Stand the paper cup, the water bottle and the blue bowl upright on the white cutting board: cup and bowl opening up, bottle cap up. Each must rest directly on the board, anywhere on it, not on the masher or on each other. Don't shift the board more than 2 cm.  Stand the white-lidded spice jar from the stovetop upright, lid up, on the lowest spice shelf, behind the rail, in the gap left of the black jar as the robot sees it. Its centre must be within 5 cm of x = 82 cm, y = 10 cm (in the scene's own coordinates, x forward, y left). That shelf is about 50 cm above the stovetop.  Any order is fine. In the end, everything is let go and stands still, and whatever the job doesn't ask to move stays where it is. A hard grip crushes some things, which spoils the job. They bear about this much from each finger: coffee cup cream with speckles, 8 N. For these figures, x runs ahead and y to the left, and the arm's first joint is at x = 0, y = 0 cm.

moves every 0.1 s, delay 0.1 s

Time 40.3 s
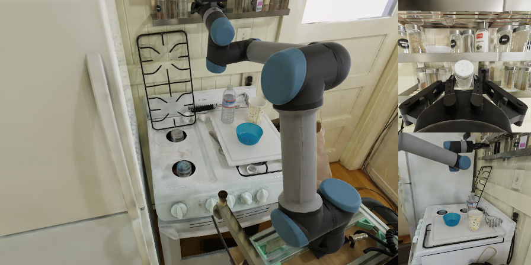C539 R503563535479489597598501522040

R493516527490500497490
R494514522485500496490
R495511518478500495490
R496509515474500494490
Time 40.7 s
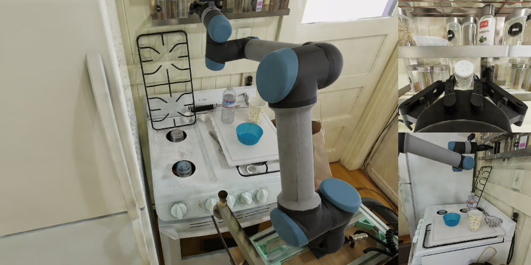C539 R502567542479496598598501521040

R497506512471500493490
R497503509469500493490
R498503507469500493490
R499503505469500493490
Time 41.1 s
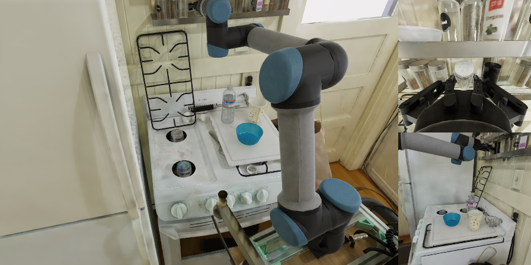C539 R501569546479520596598501521040

R500504502470500493490
R500504500471500493490
R500505499473499494490
R500507499474500494490
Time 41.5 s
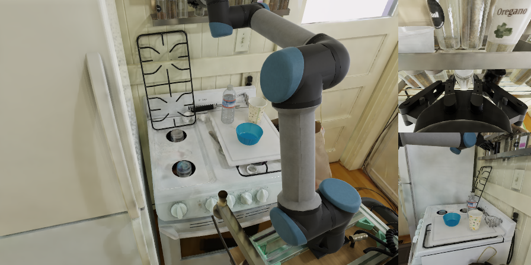C539 R501569547481544588598500521040

R500507499481500496490
R500506499487500497490
R500505499492500498490
R499504500496500499490
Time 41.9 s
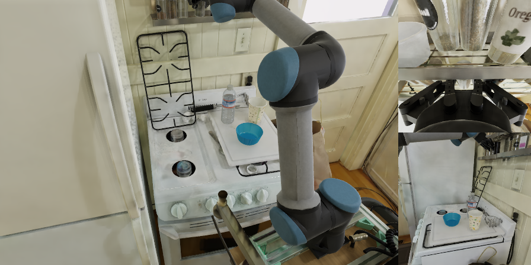C539 R501570547483559579598500521040

R499504500
R499504501
R499503501
R499502501
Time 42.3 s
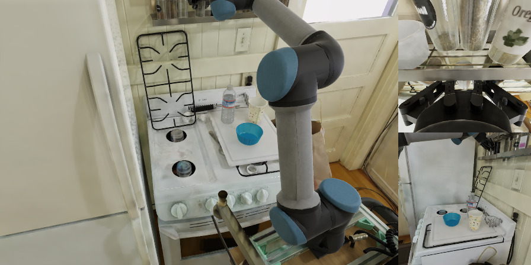C539 R501571547483561578598500521040

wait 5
R500500499
R500502499
R500502499
R500503499
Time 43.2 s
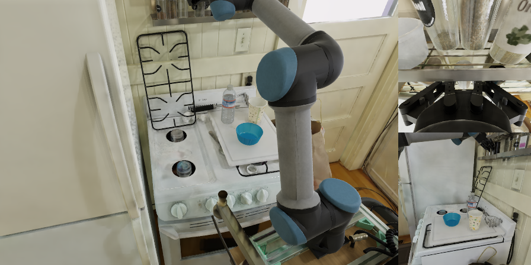C539 R500571547483561577598500521040

R501503499
R501502499
R501502499
R501502498
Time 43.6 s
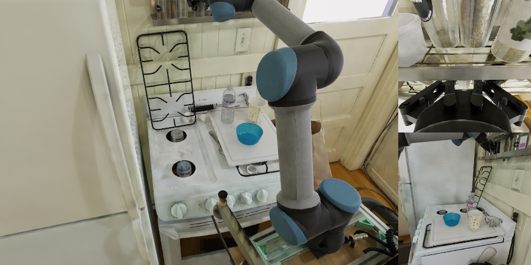C539 R500572547483561577598500521040

R501502498
R501502498
R500500500
hold
